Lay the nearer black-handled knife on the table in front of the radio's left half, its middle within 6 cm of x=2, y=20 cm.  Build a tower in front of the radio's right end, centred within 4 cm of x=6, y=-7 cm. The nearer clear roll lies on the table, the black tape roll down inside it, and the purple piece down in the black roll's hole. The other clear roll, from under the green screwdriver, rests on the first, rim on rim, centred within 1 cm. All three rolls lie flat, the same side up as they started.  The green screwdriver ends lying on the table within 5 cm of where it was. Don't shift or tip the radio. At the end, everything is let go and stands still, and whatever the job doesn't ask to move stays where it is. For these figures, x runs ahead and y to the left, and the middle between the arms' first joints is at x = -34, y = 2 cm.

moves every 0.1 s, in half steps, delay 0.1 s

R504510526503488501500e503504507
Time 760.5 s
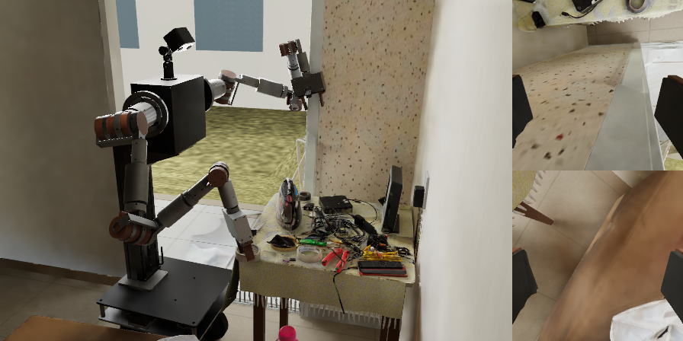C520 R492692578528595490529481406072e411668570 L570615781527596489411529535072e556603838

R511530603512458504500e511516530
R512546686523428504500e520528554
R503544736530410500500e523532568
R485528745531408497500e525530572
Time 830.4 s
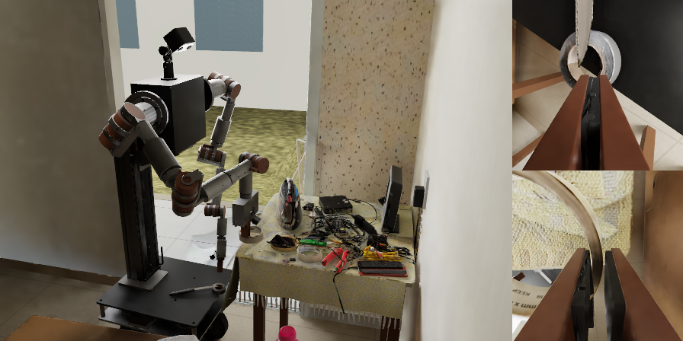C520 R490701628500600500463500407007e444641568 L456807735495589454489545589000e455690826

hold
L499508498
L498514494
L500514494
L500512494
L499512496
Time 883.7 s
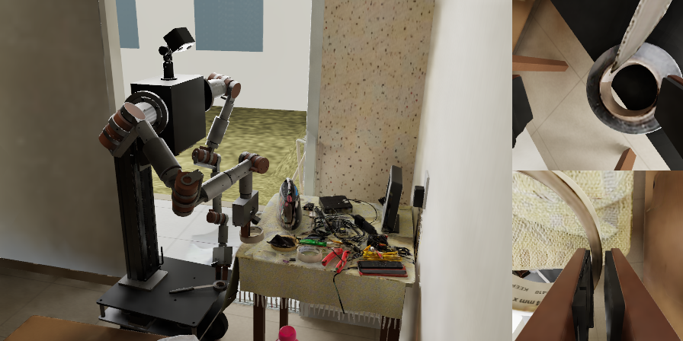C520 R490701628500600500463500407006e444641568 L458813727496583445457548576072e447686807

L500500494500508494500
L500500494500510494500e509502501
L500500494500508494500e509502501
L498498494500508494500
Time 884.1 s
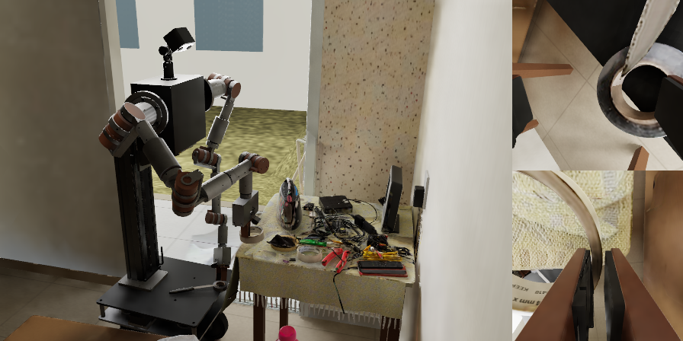C520 R490701628500600500463500407006e444641568 L458813725497583445465551579072e448686806

L499500496499506498500
L501500497499506498500
L502498495500506496500
L500500496500506494500
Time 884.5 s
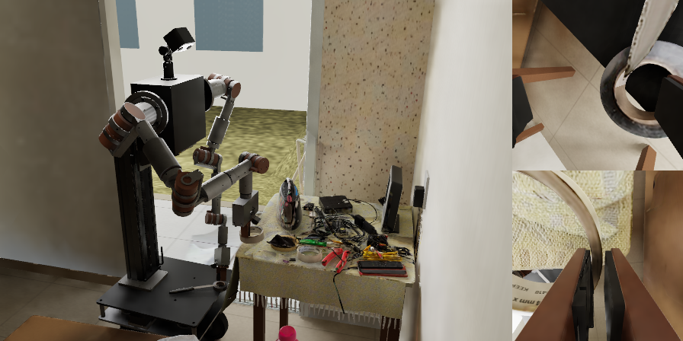C520 R490701628500600500463500407006e444641568 L459813725497583445470552580072e449686806

L499500496500506494500
L500500494500506496500
L500500494499508496500
L500498496499508496500
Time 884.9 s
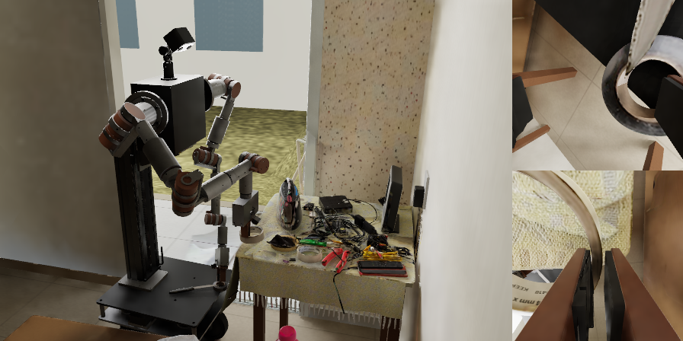C520 R490701628500600500463500407006e444641568 L458813724497584445476553581072e448686804

L500498494500506496500
hold
hold
hold
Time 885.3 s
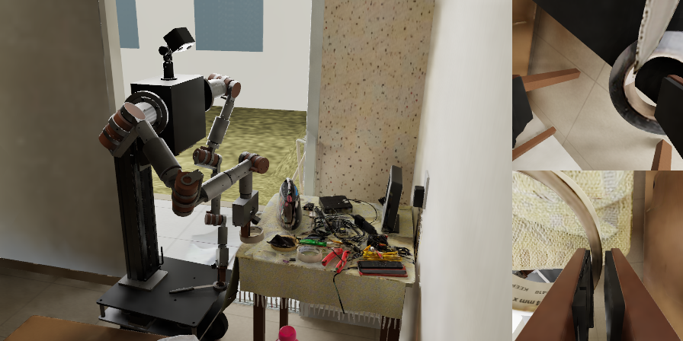C520 R490701628500600500463500407006e444641568 L459813723497583445481554582072e449686804

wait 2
L499502498
L499502498
L501502497
L501504497
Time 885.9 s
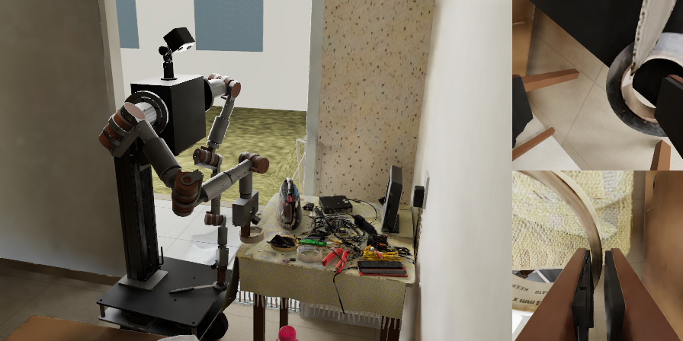C520 R490701628500600500463500407006e444641568 L459813723497584445481553582072e449686803

hold
hold
L499502498
L497504499
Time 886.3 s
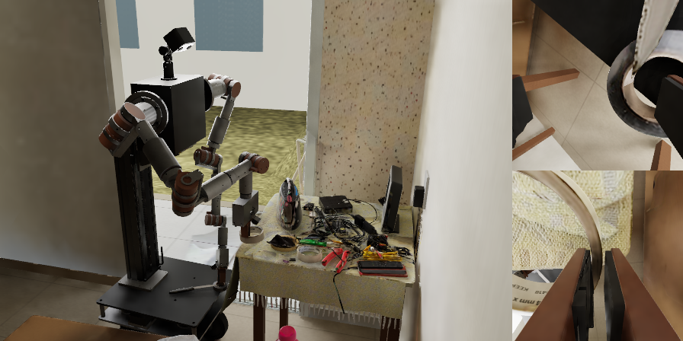C520 R490701628500600500463500407006e444641568 L459814723497584445481553582072e450685802

hold
L500502500
L500504500
hold
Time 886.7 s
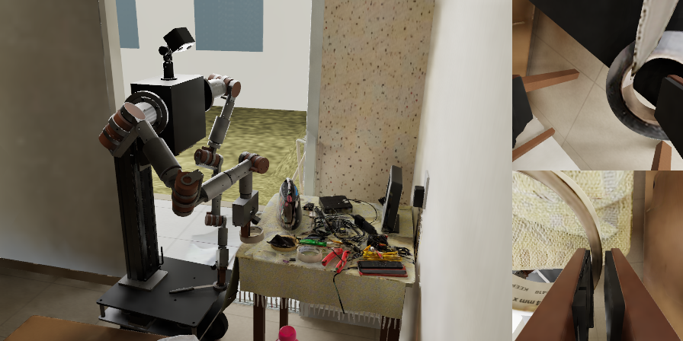C520 R490701628500600500463500407006e444641568 L459814723497584445481553582072e450685801

L499502498
L500504500
L500504500
L499504498
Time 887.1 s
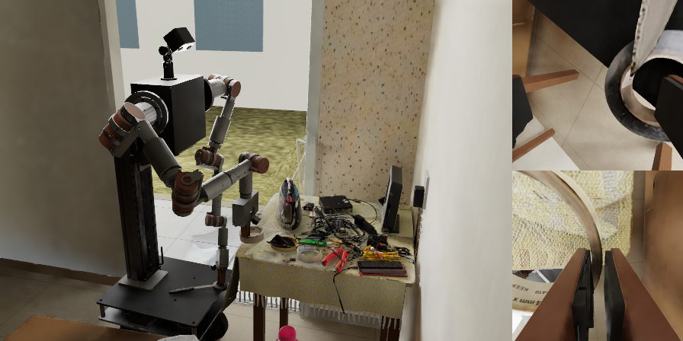C520 R490701628500600500463500407006e444641568 L459814723497583445481554582072e451685800

L499504498
L502504499
L500504500
L500500500500500500500
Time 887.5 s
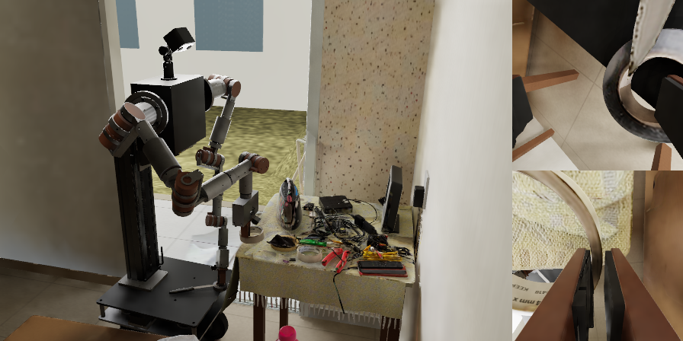C520 R490701628500600500463500407006e444641568 L459815723497583445480554582072e452685799

hold
hold
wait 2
L501500502
L500500504
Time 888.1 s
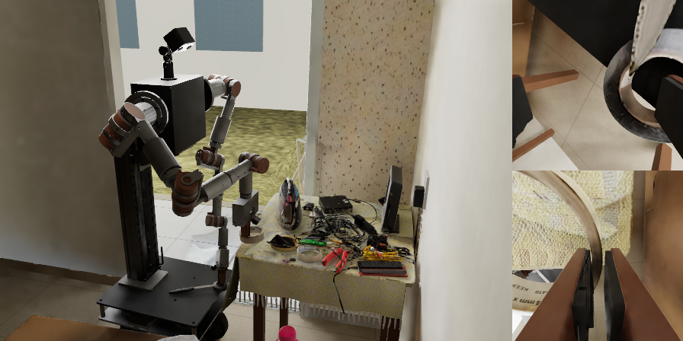C520 R490701628500600500463500407006e444641568 L459815723496583445481554582072e452685800

L500500504
L498500507
L498500507
L496500508
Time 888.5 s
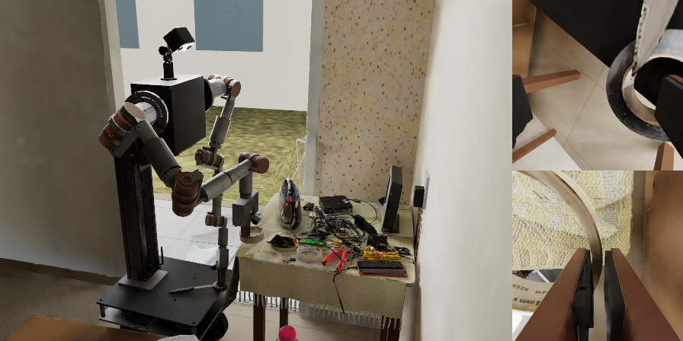C520 R490701628500600500463500407006e444641568 L459814723497583444481554582072e452686801

L498500507
L498500507
L498500507
L498500507
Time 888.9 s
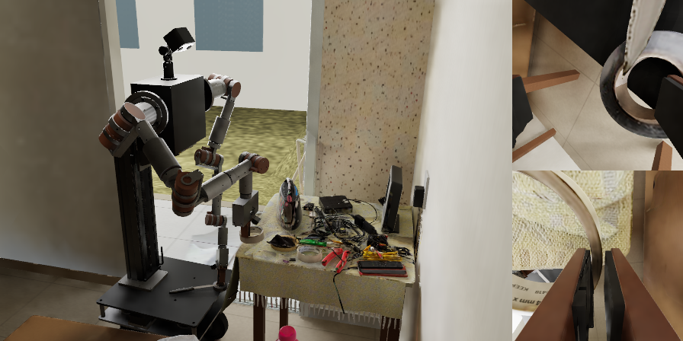C520 R490701628500600500463500407006e444641568 L458814724497583444482554582072e451686803

L498500507
L497502510
L497502510
L498500507
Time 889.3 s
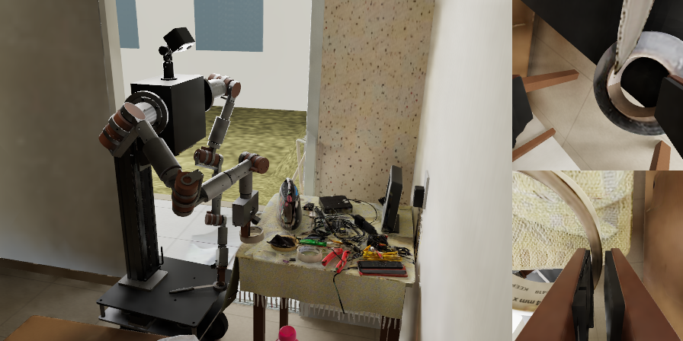C520 R490701628500600500463500407006e444641568 L458814726497583444482555582072e450686805

L500500504
L500500504
L498500505
L498500505
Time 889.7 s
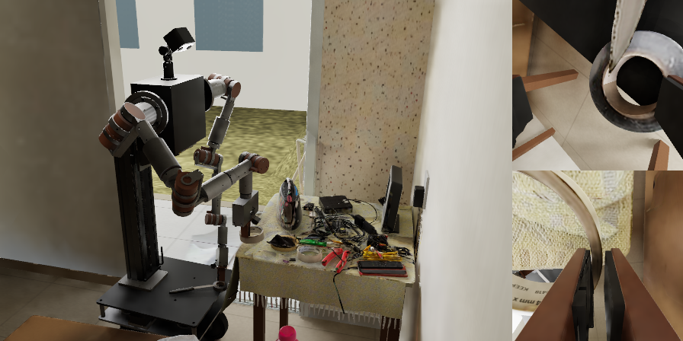C520 R490701628500600500463500407006e444641568 L458814727497583444482554582072e450687806

L500500504
L500500504
L498500505
L498500505
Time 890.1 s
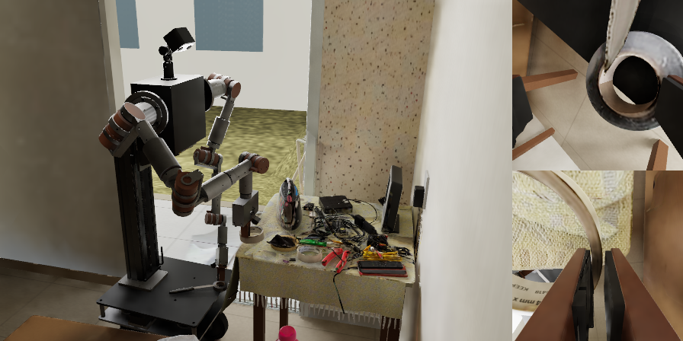C520 R490701628500600500463500407006e444641568 L458814728497583444482554582072e449687808

L500500504
L498500505
L498500505
L498500505
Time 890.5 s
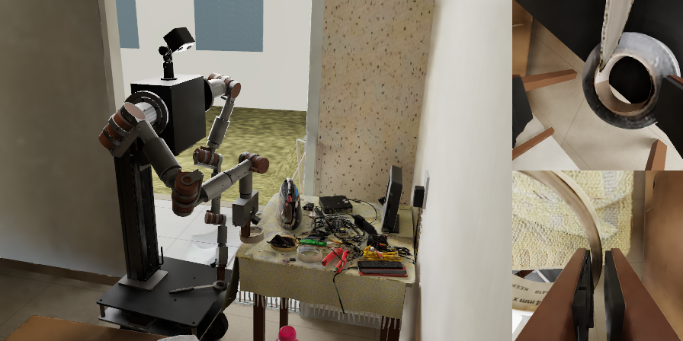C520 R490701628500600500463500407006e444641568 L457814728497583444482554582072e449687809

L500500504
hold
hold
hold
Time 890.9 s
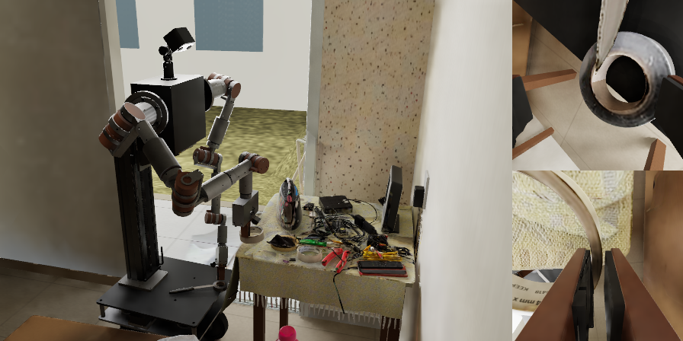C520 R490701628500600500463500407006e444641568 L457814729497583444482554582072e449687810

hold
L500494500
L500488500
L500486500
L500486500
L501494502
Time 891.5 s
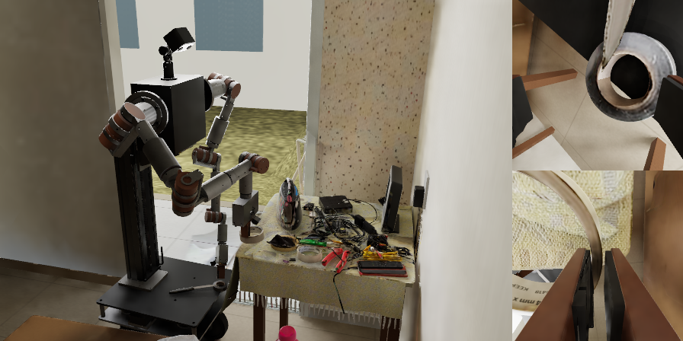C520 R490701628500600500463500407006e444641568 L458812729497583444481554582072e447687813

hold
hold
hold
L499500498e502500499
L500500494499500503500e509500495
